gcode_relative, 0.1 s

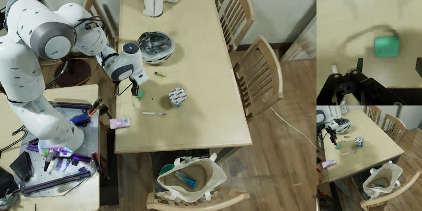R 372 252 83, 0 1 -100, 31 95 1, 80. Camera 404 -384 1111, 6 45 -89, 99 -14 0

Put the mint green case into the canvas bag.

G91 G1 X-0.5 Y1.6 Z-2.4 A0.0 B0.0 C0.0 S80.0
